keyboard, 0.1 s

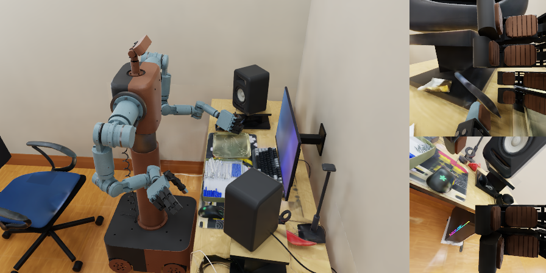R -106 1132 1154, 76 65 -7, 10 0 99, 145, tips -79 -43 124, -126 -204 92, -101 -217 86, -14 -82 62, 5 -92 53. L 207 1246 1926, 58 43 69, 81 -18 -57, 27, tips -72 80 102, -72 115 108, -49 126 107, -12 82 61, 8 92 53. Camera 1272, 0 56 83, 100 0 0

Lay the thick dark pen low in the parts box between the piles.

L> d2 f1 w4 i1 q1 l1 z3
